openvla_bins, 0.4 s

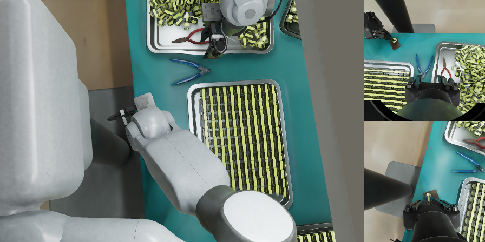R -82 6 1076, -8 -4 100, 93 -36 6, 7. L 60 -198 1037, -26 18 95, -11 -98 15, 51. Camera 1098, 0 -15 -99

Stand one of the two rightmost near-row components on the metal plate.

128 128 127 128 128 128 68 128 128 128 128 128 128 149
